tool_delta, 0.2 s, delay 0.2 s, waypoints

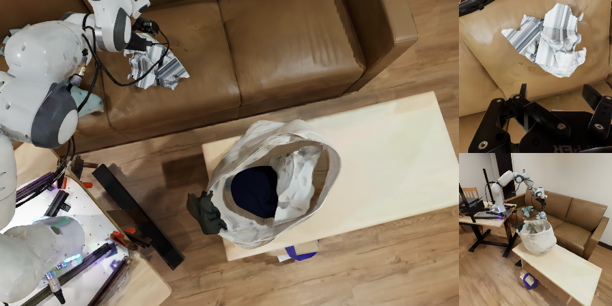R -309 1087 591, 6 98 18, -99 3 13, 88. Camera 1080, 0 99 15, 100 0 0

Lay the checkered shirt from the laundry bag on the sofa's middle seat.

done
